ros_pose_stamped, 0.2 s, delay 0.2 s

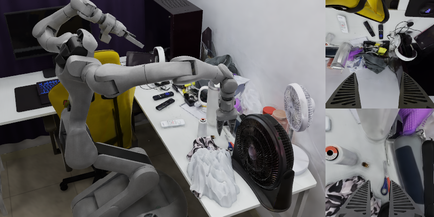R 629 -184 81, 13 10 -99, 96 -28 10, 53. L 345 338 419, 78 1 -63, -1 100 0, 118. Camera -242 -1443 1252, 32 76 -56, 92 -38 0
right_pose: {position: {x: 0.6291, y: -0.1840, z: 0.0806}, orientation: {x: -0.795, y: -0.601, z: -0.082, w: 0.002}}
right_gripper: {position: 0.0526}
left_pose: {position: {x: 0.3452, y: 0.3381, z: 0.4186}, orientation: {x: -0.005, y: 0.902, z: 0.003, w: 0.431}}
left_gripper: {position: 0.1184}

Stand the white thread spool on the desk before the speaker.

right_pose: {position: {x: 0.5725, y: -0.1632, z: 0.1475}, orientation: {x: -0.878, y: -0.423, z: -0.206, w: 0.088}}
right_gripper: {position: 0.0818}
left_gripper: {position: 0.1183}
